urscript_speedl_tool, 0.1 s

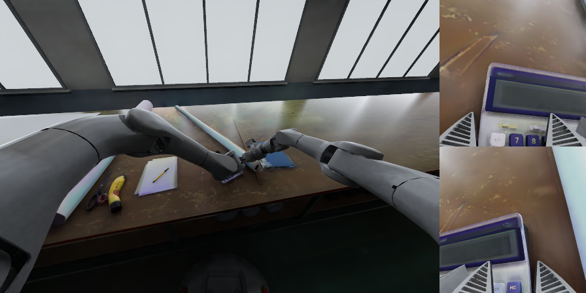R 98 606 631, -62 73 28, 75 44 50, 48. L 3 609 569, -14 79 60, 81 -26 53, 81. Base. Camera 639, 0 59 81, 100 0 0

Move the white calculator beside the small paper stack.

speedl(in_tool([-0.005, -0.002, 0.007, 0.00, 0.00, 0.00]), a=5) # right
rq_move(153) # right
speedl(in_tool([-0.004, -0.004, 0.008, 0.00, 0.00, 0.00]), a=5) # left
rq_move(80) # left
set_base([0.000, 0.000, 0.00])
